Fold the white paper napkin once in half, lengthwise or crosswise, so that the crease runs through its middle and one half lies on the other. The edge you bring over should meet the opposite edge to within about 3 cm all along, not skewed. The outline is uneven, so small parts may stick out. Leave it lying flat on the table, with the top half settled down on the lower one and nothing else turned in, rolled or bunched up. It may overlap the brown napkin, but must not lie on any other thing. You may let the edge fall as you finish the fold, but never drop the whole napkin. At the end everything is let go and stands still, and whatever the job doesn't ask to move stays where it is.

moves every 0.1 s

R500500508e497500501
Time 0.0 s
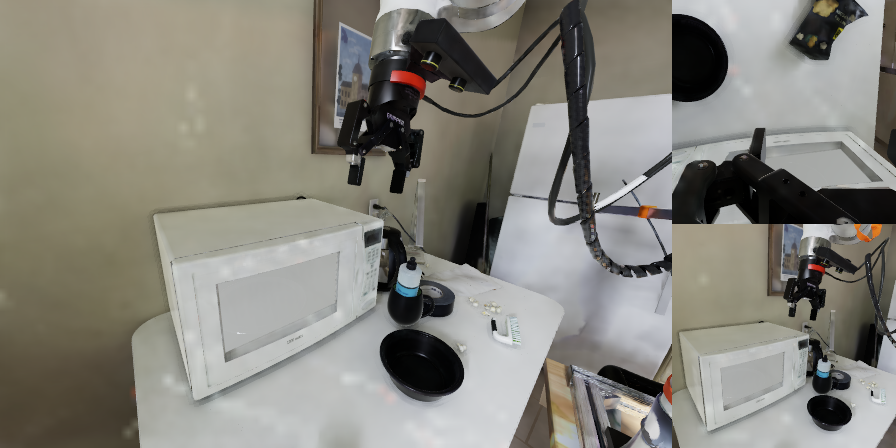C517 R515518341488598485421482441088e630449295

R501500530501501500500e490499506
R505501564502503500500e480498513
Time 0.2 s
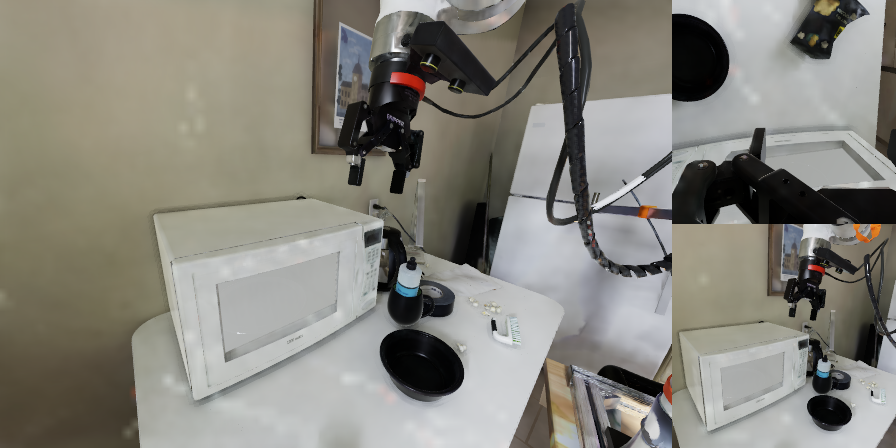C517 R516519344488598486421482442088e629449295

R514503605503505500500e468497524
R528505643505506500500e459498537
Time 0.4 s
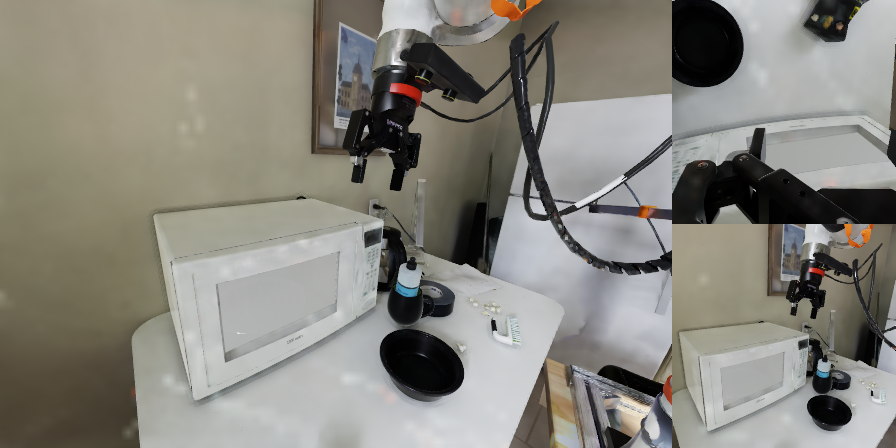C517 R519519358487598488419482445088e626449297

R522504614503504499500e465499534
R538508630504505498500e464501545
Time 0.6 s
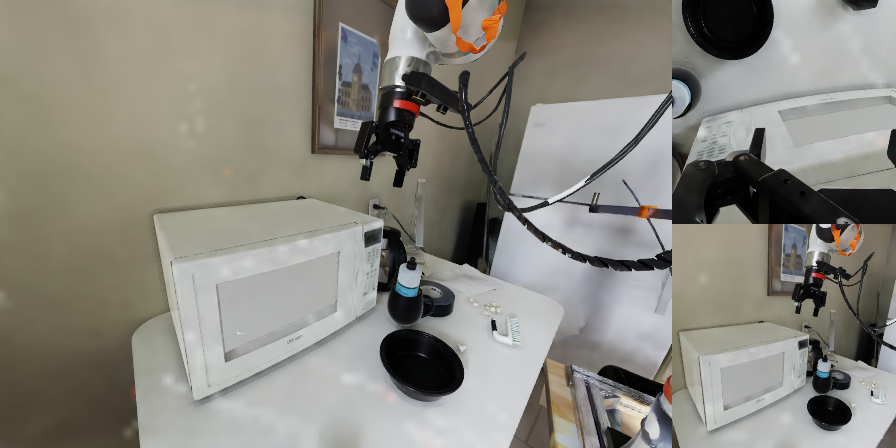C517 R524521377486598490417483448088e621449302

R560511645505506497500e467505556
R550507615505504497500e475505546
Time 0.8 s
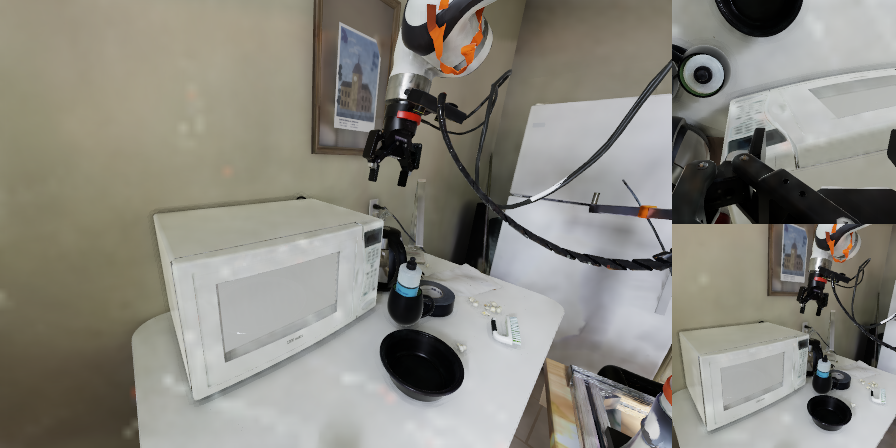C517 R533523396487599493415485450088e618449308

R579513631504505496500e479509557
R554508589503503497500e485508542
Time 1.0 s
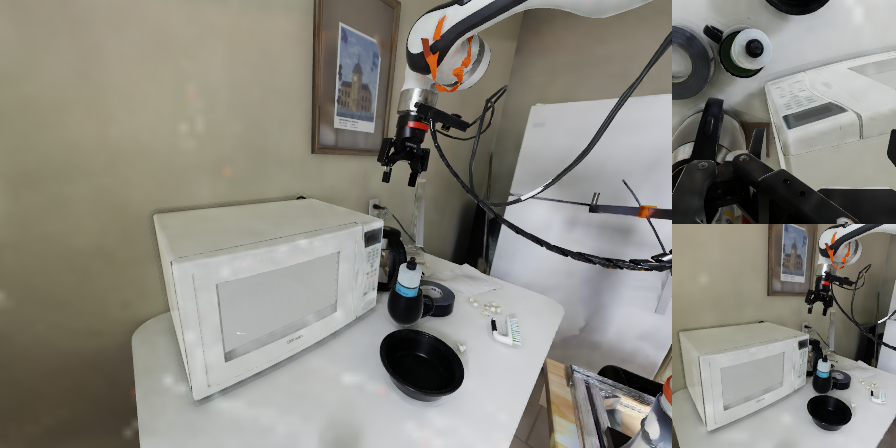C517 R544525413488599494413487453088e616450315

R585513607504504495500e490512552
R618519617504505494500e497516561
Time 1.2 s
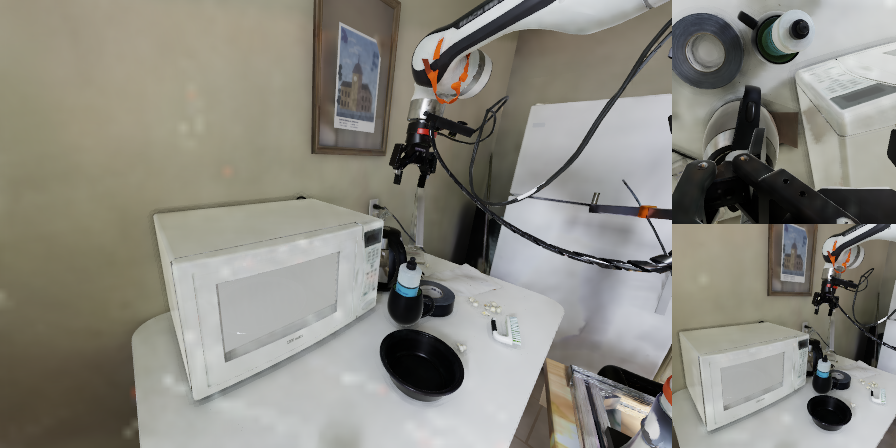C517 R552527423489599495412488455088e615450319

R598514594504504494500e499514550
R622520594503505494500e508519556
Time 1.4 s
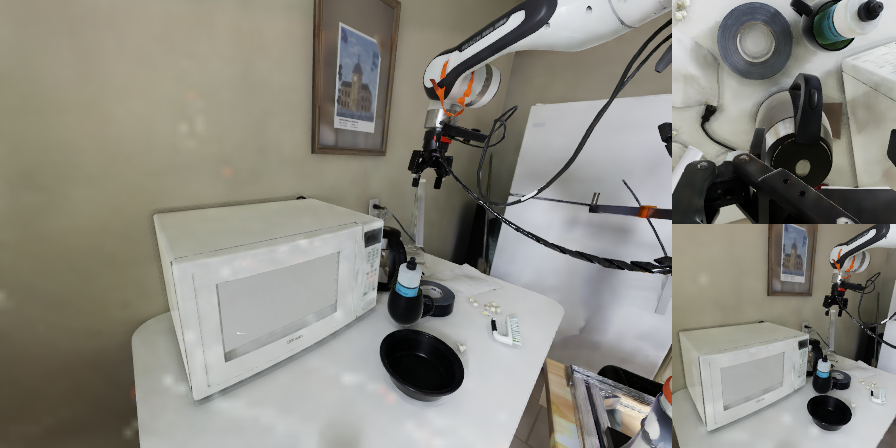C517 R574530441492600498409492459088e615453328

R582513564502502496500e507515542
R598516562501503495500e513518544
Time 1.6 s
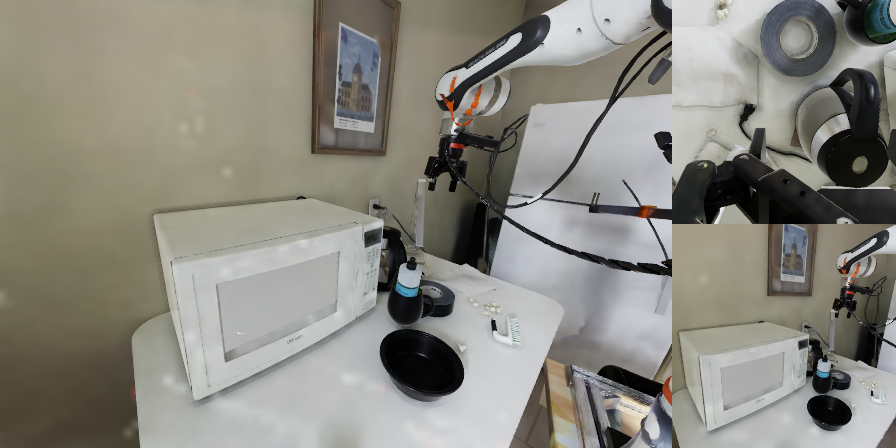C517 R590534450494600499408494461088e617455334

R605517556501503494500e517519543
R608516550501503494500e519520541
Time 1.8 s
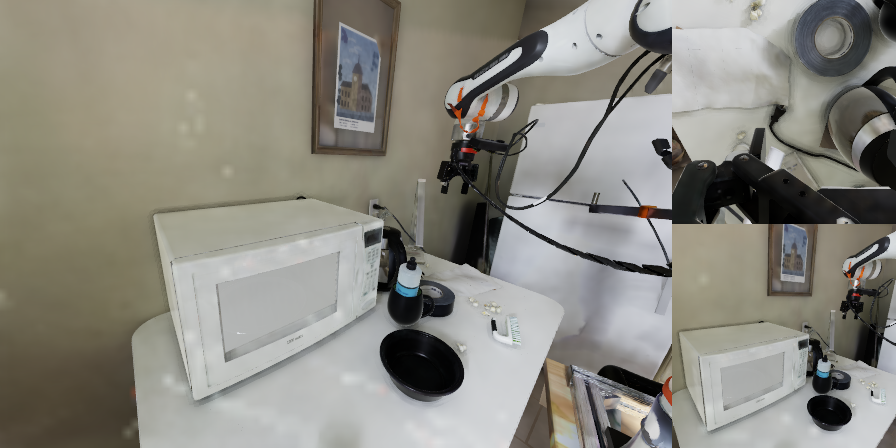C517 R605537457497600499407497464088e619457339

R587513539501501496500e517517533
R550506526501500497500e510512523
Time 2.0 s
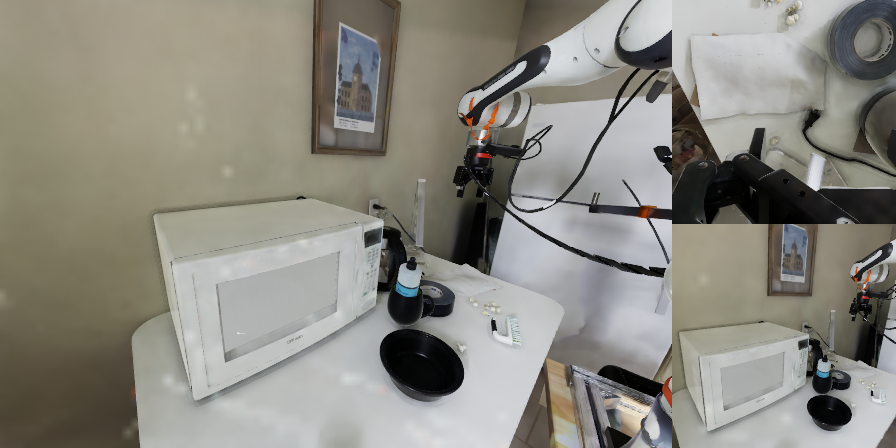C517 R620540462498600499406498465088e622459343

R520500517501498498500
R502495511501498498500
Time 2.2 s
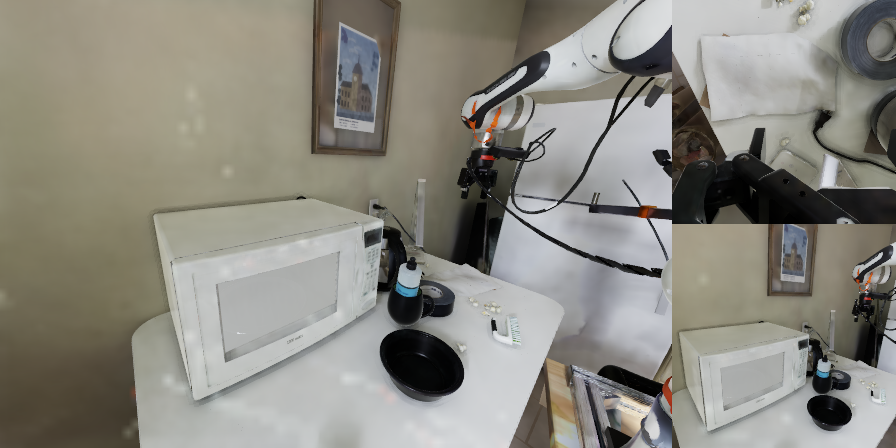C517 R623540463498600499406498466088e622460345

R499494508501498498500
R500495506
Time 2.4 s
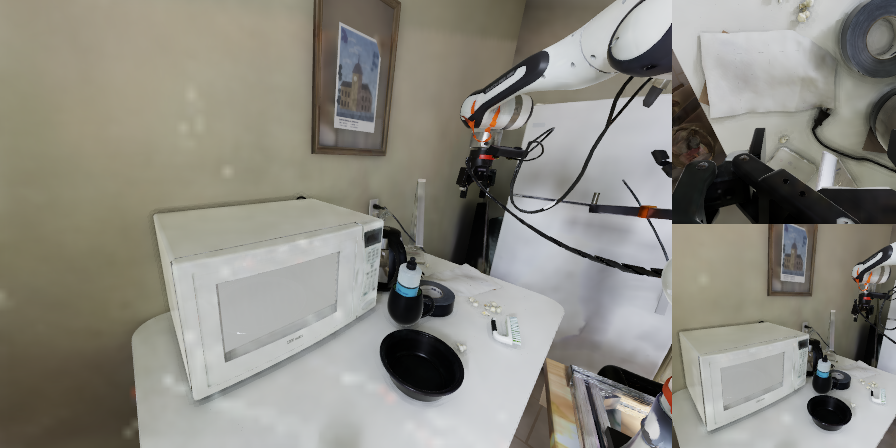C517 R622540464498600499406498465088e622460345

R502496505
R502497504
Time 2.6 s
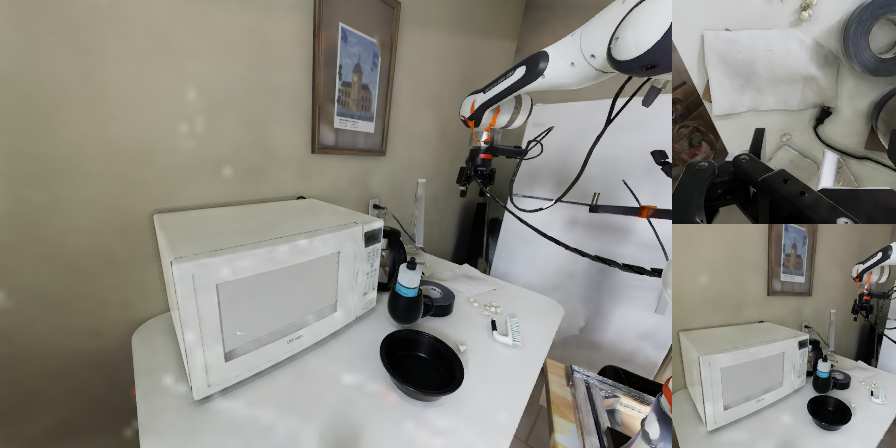C517 R622539465499600500407499464088e622460345

R502498503
hold
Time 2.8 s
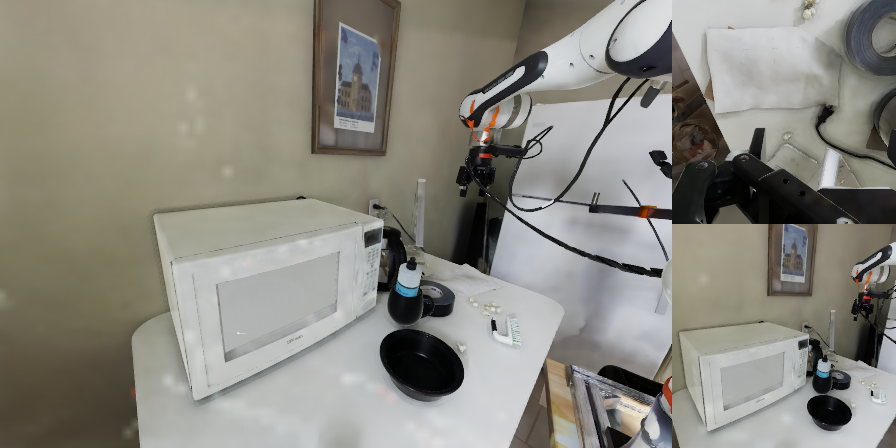C517 R623539465500600500407500464088e622460345

hold
hold
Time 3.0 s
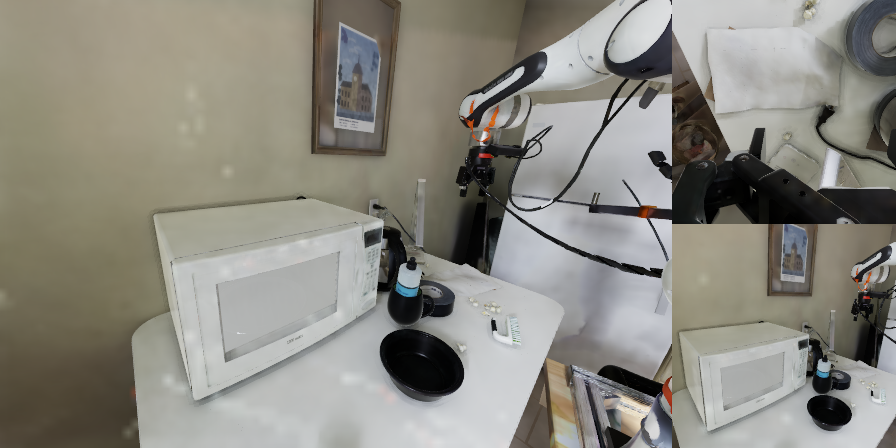C517 R623539466500600500407500464088e622460346

hold
hold
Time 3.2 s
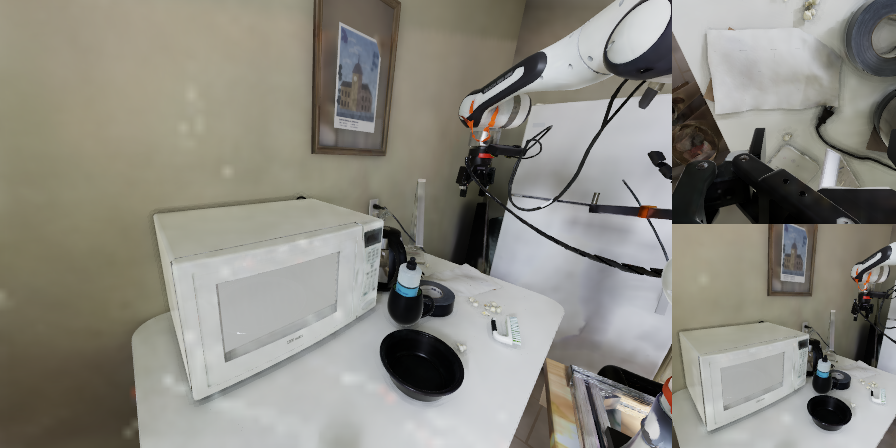C517 R623539466500600500407500464088e622461346

hold
R497510501e499501502
R489535506e497506509
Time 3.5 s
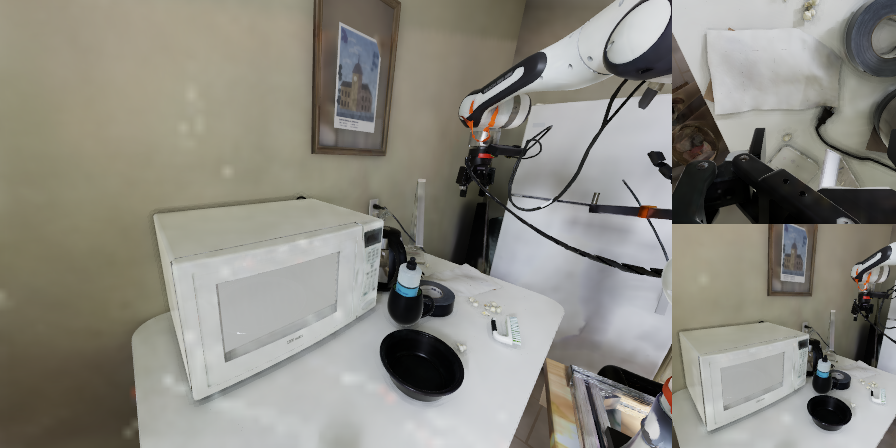C517 R622540466500600499407500464088e622461346

R478572511e494513520
R465611513e489522530
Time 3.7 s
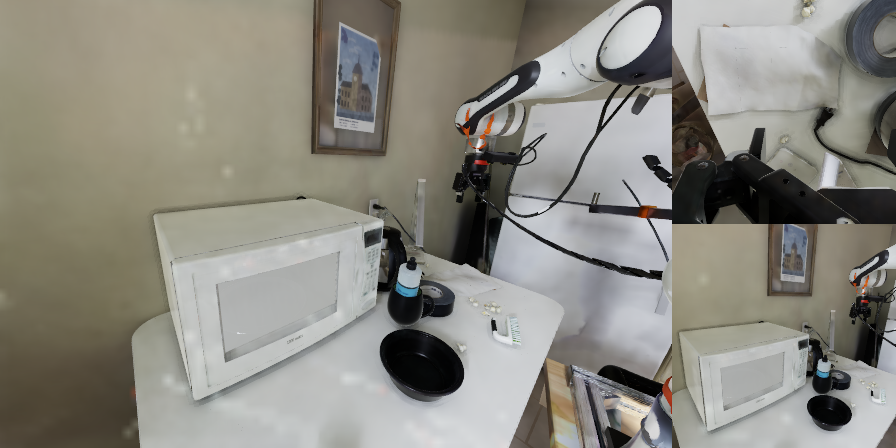C517 R620548467500600499407499463088e621463349

R456641507e485529537
R466609502e488522528
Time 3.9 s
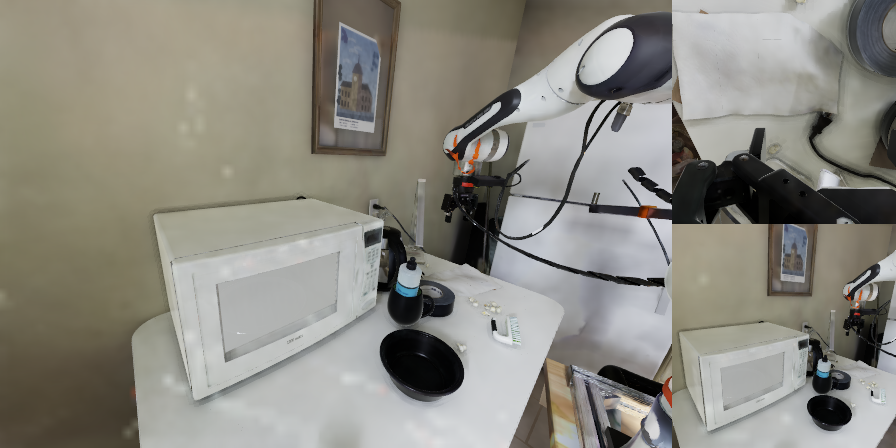C517 R615563469500600499408499462088e620466354

R467608492e487524526
R470598486502503500500e487522522
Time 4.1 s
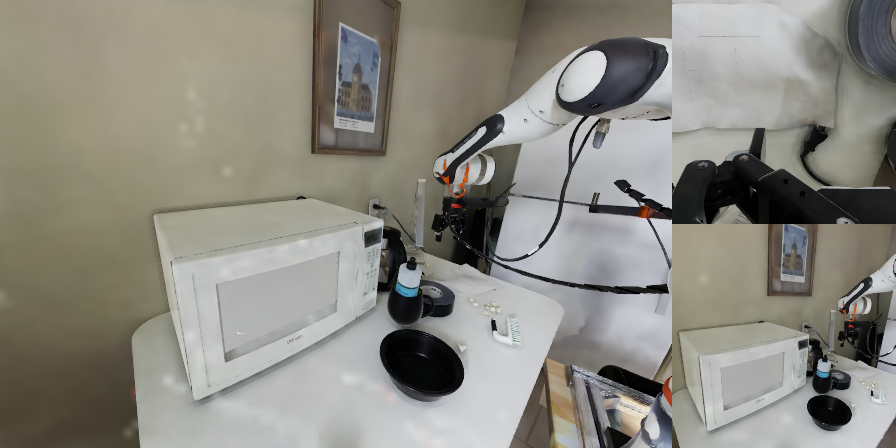C517 R608586468500600497408499461088e618472360

R472592480503503500500e486520518
R478573479502503500500e488515513
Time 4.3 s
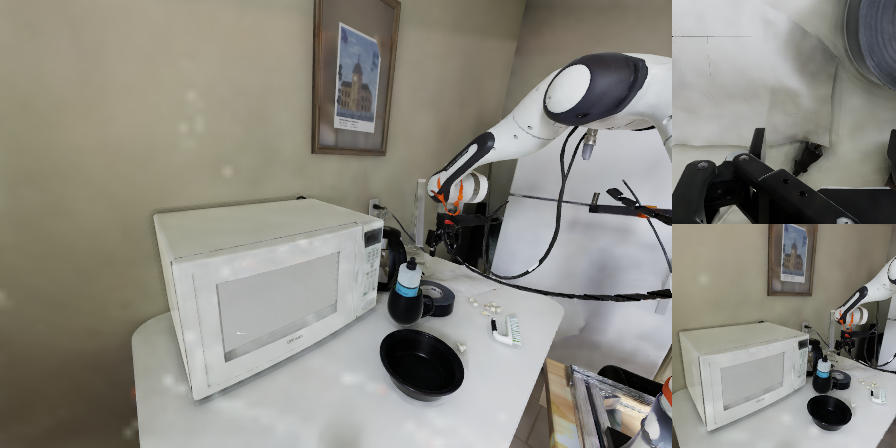C517 R604600466500600498408499461088e616476364

R487543485502504499500e492507506
R496516492503504500500
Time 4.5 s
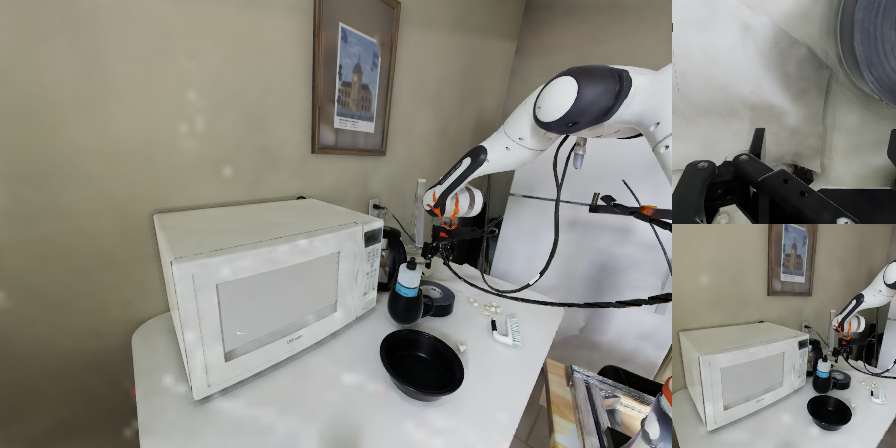C517 R601608463500600497408499461088e615478366

R501499497503504500500
R503494497503503500500
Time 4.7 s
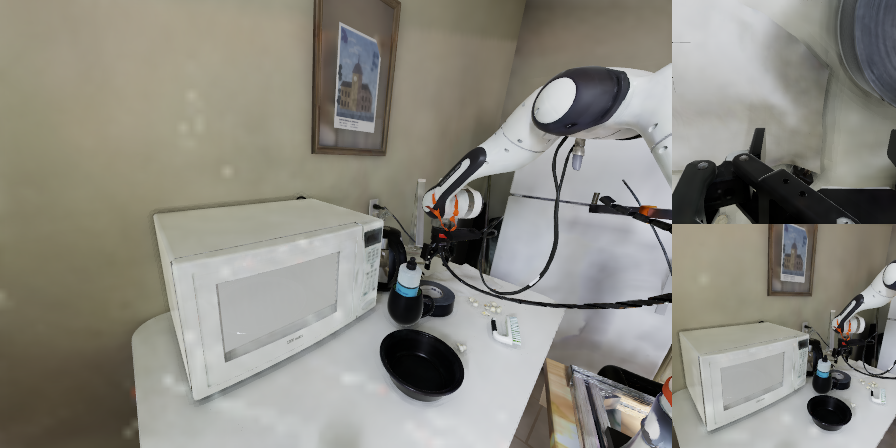C517 R601609464500600498408499461088e614479366

R503494496502503500500
R503495496502503500500
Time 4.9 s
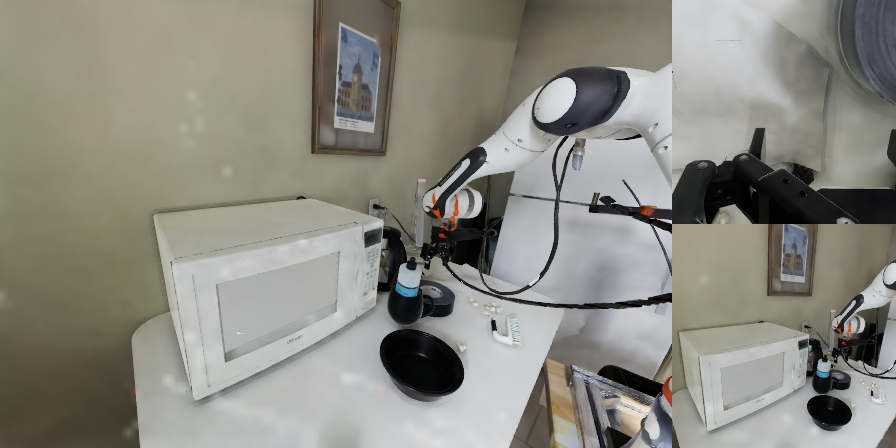C517 R601609464500600498408499462088e614478366

R503495495502503500500
R503497494
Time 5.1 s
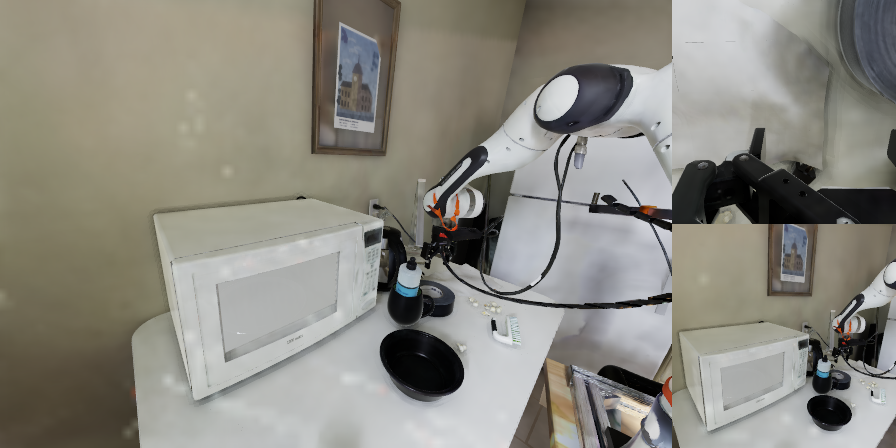C517 R601608464499600499407499463088e615477365

R502498495
R501499496
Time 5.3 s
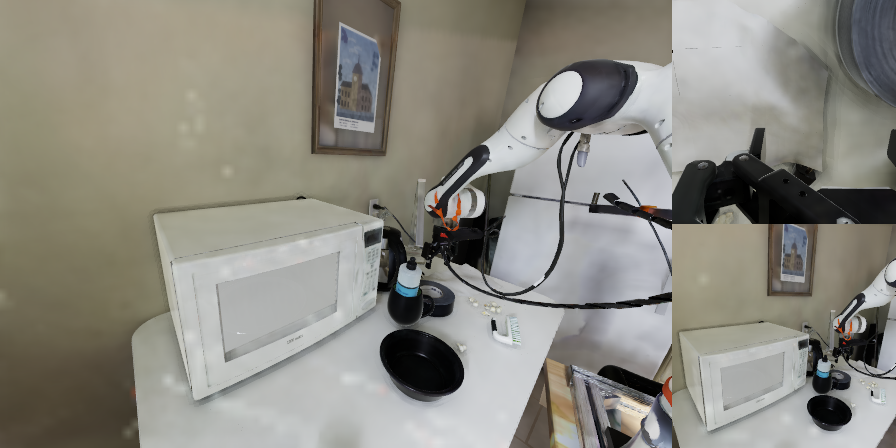C517 R601607463499600500407499464088e615477364

hold
hold
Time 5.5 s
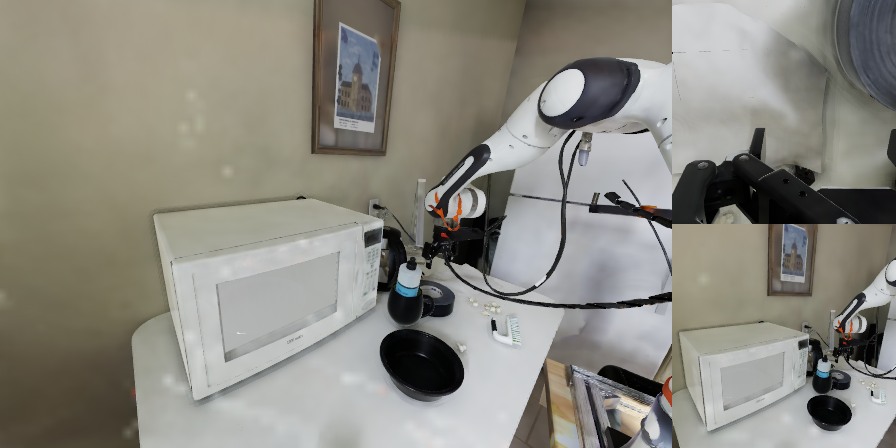C517 R601607462499600500407499464088e615476364

R500501502
R500501502
R500501502
R500501502
R500501502
R500501502
R500501502
R500501502
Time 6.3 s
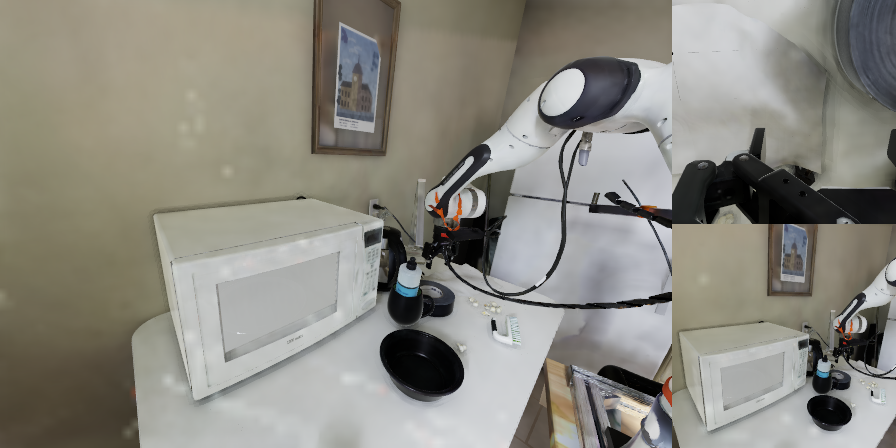C517 R602607462499600500407499464088e615476364

R497515501500500499460
R494526500500499499460
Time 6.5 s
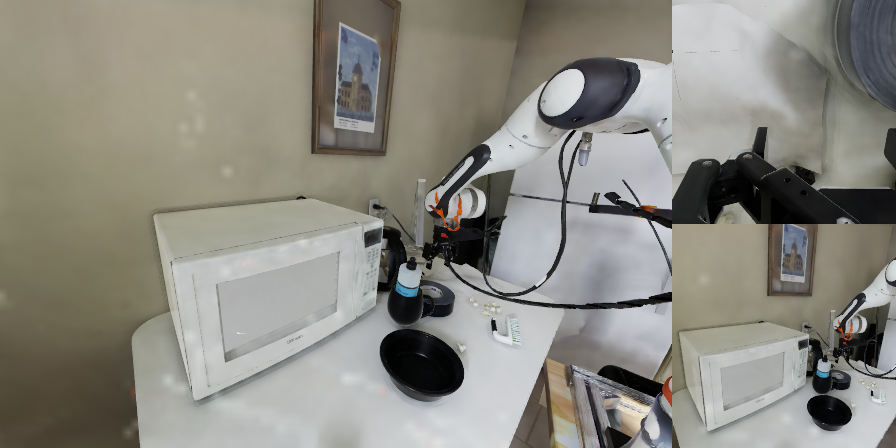C517 R601608462500600500407500464080e615476364

R492535499500499499460
R491537498500499500460
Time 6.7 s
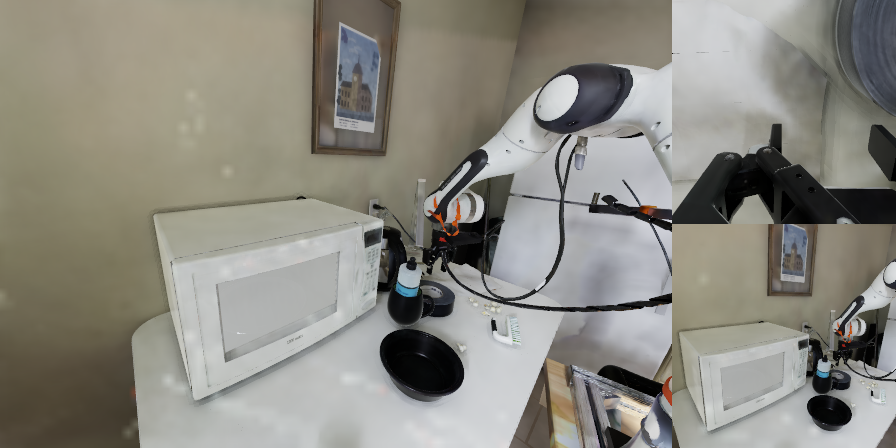C517 R600612462500600500407500463061e614478366

R493529499500500500462
R496523501500500500471
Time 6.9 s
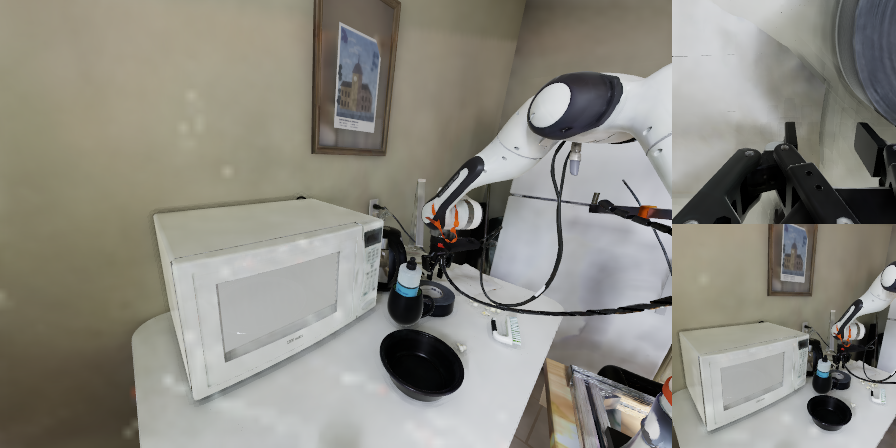C517 R600617461500600500407500463043e613480367

R497517502500500500480
R498515503500500500489
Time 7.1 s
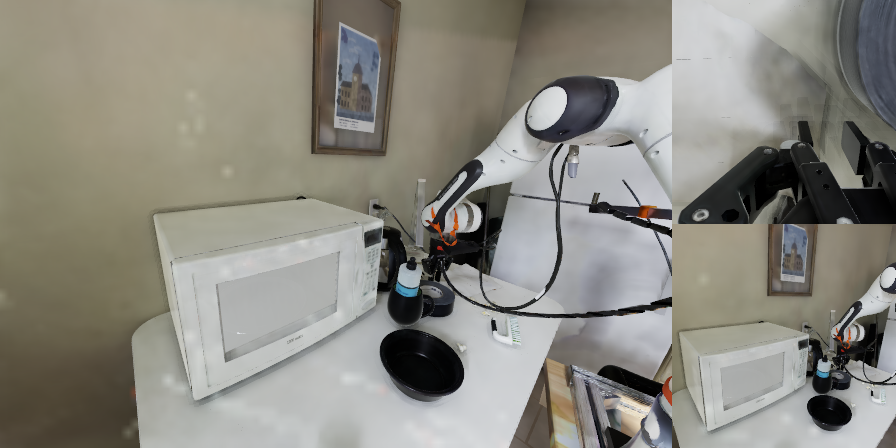C517 R600619461500600500407500463028e613482368

R498514504
R498514504
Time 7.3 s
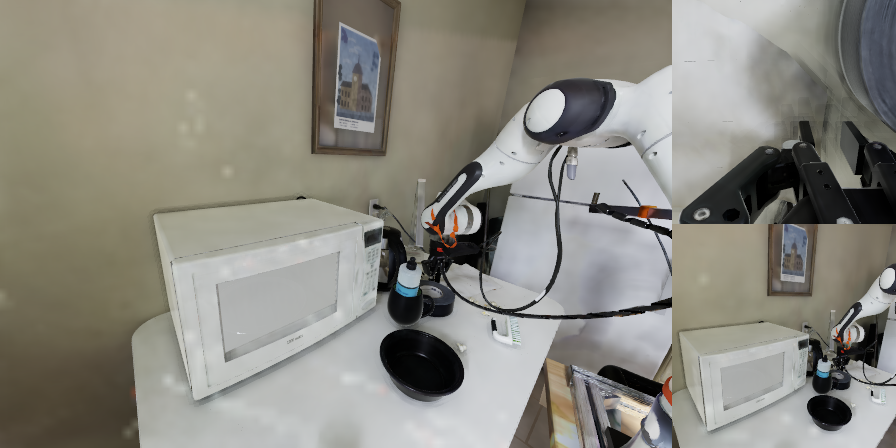C517 R600621460500600500407500463028e613482369

R498512504
R498512505
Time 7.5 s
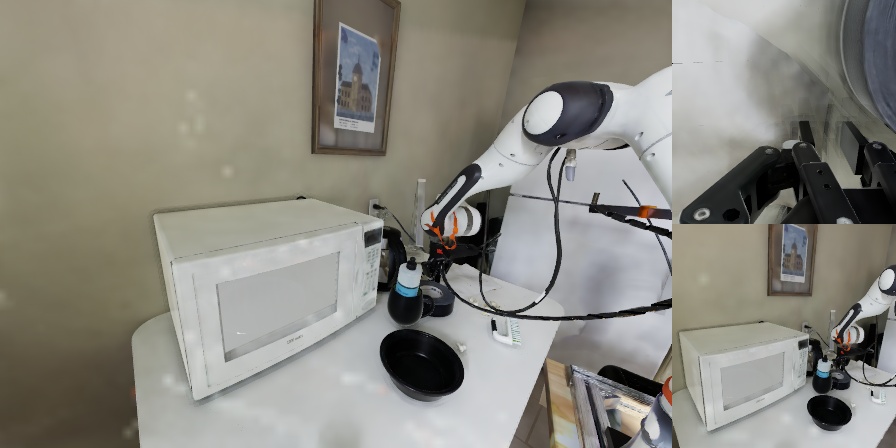C517 R600622460500600500407500463028e613483369

R498512505
R498511505
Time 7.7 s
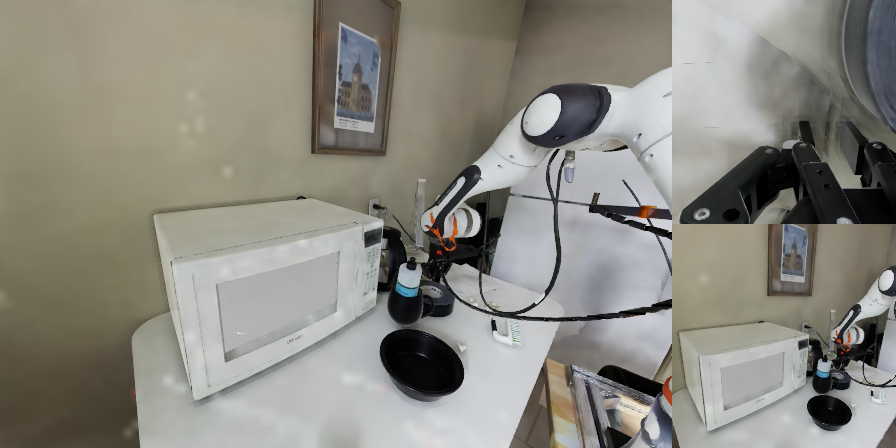C517 R600623460500600500407500463028e613484370

R498509505500500500472
R498507504500500500472
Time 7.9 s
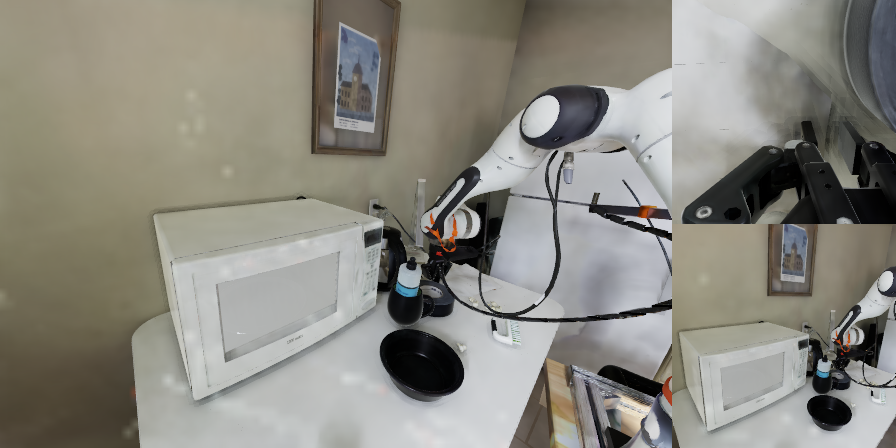C517 R600624460500600500407500463024e613484370

R498505504500500500476
R498504504500500500485
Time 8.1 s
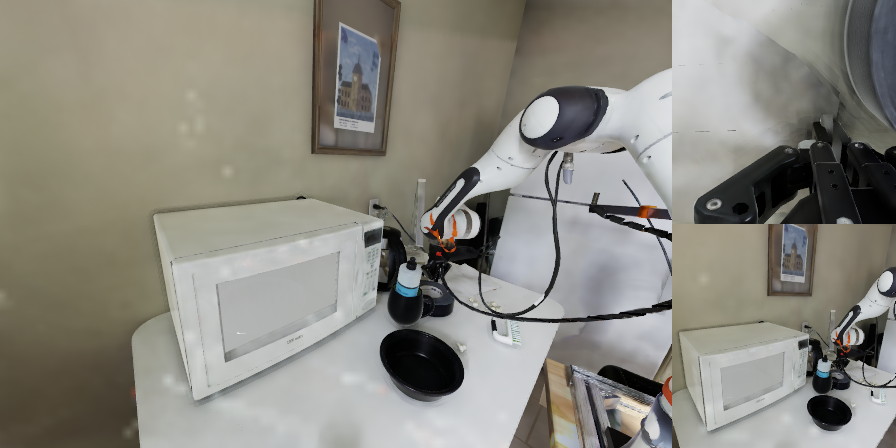C517 R600624460500600500407500463008e613485370

R498503504500500500492
R498503504500500500492
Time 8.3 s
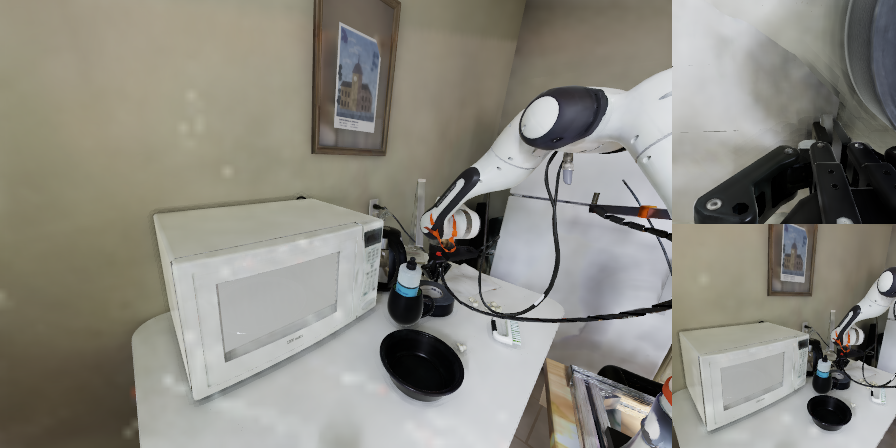C517 R599624461500600500407500463008e613485370

R498503504500500500492
R498503502
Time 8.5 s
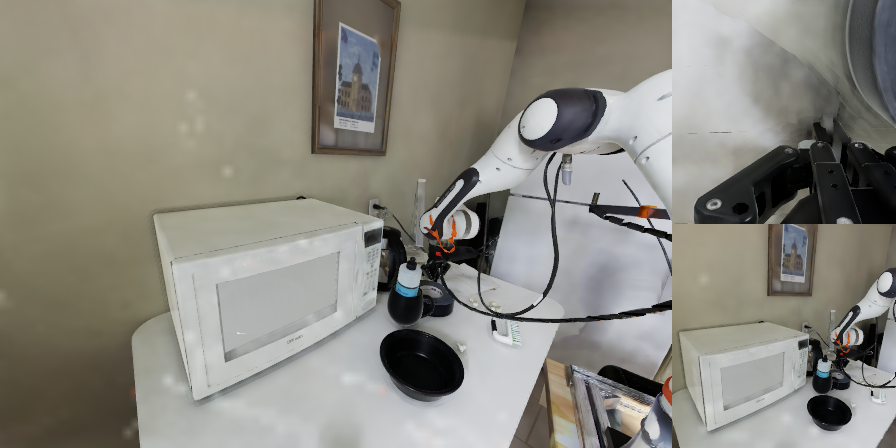C517 R599625461500600500407500463008e613485371

R499502501
hold
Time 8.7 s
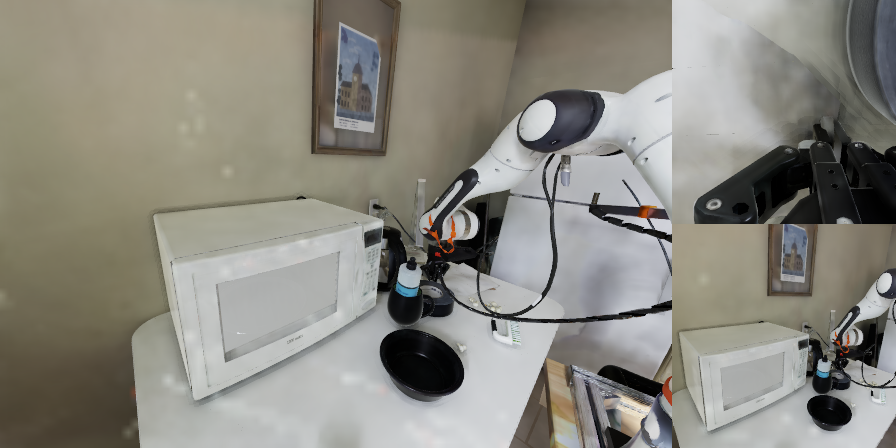C517 R599625462500600500407500463008e613486371

hold
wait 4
R502482499
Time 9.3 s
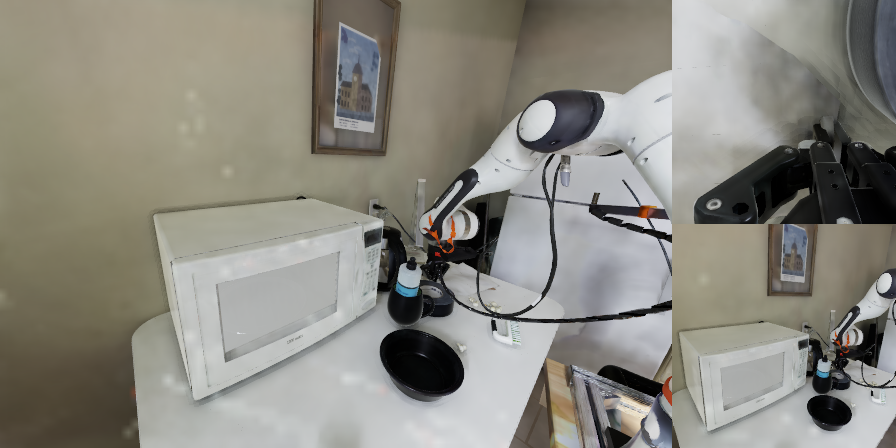C517 R599625462500600500407500463008e613486371

R503465500
R509445502
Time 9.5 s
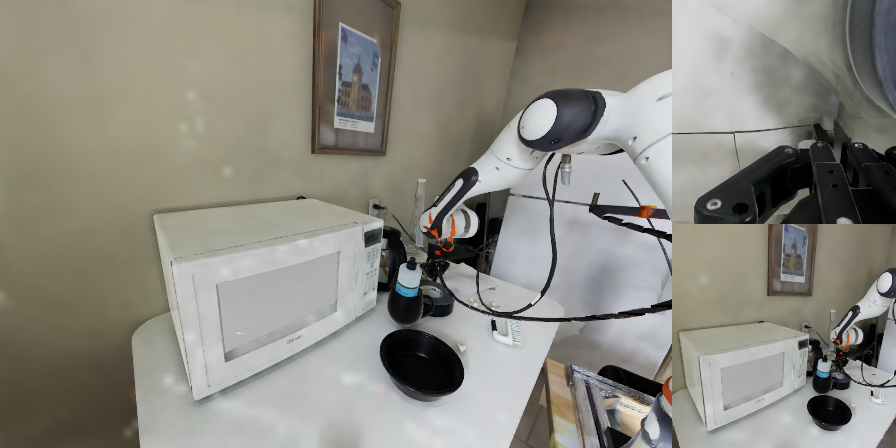C517 R599622463500600500407500463008e613484370

R516430503
R528425506
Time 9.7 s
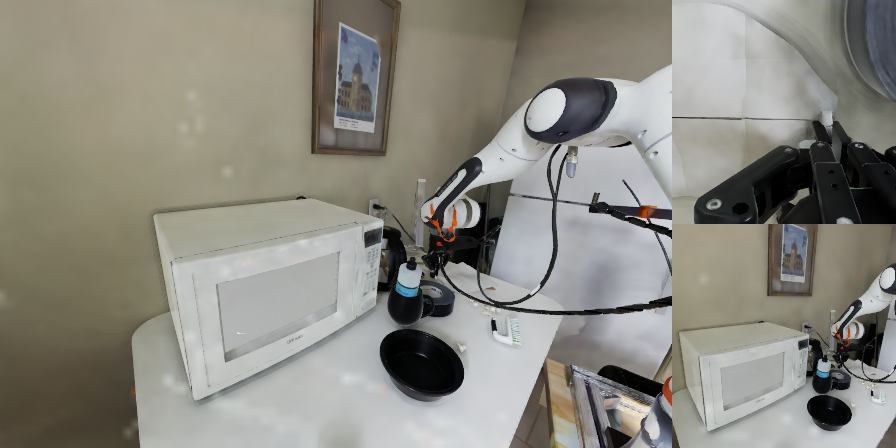C517 R601613465500600501407501464008e614481368

R537426508499498500492
R548437511499496500492
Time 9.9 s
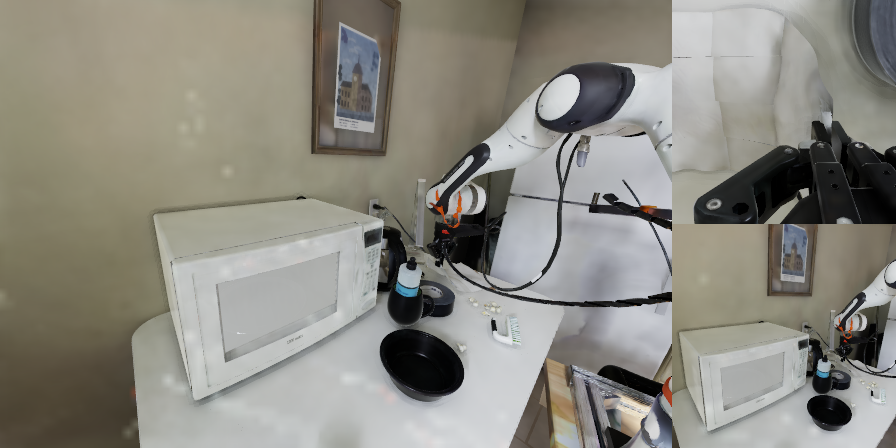C517 R606602467501600501407501464008e616477365

R555447515499495501492
R554463516499495501492
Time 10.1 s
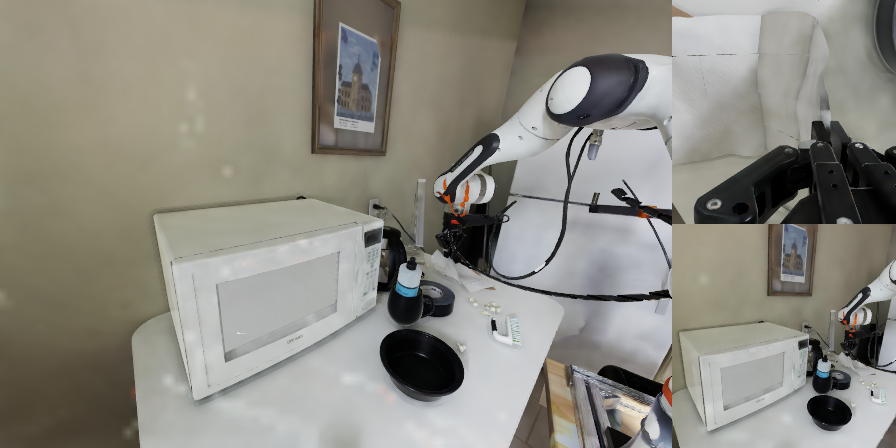C517 R615595470501600501407502464008e619475363

R550475516499495501492
R545483516499495502492
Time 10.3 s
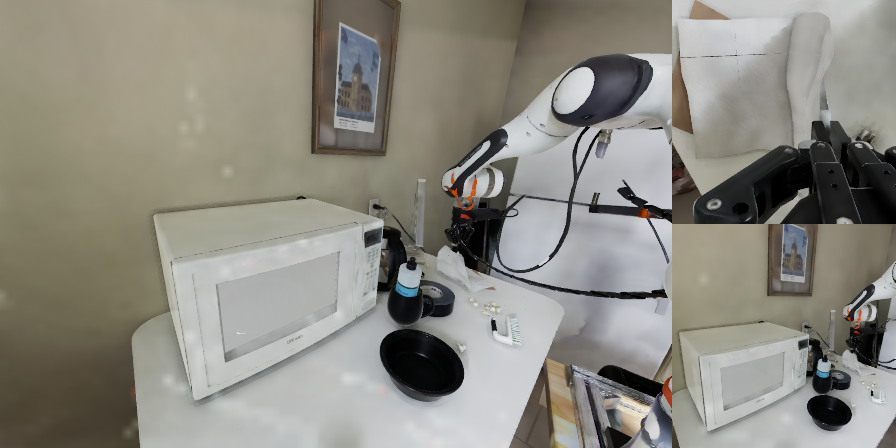C517 R623591472502600501407502463008e622474363

R528491512499495502492
R527499514499495502492
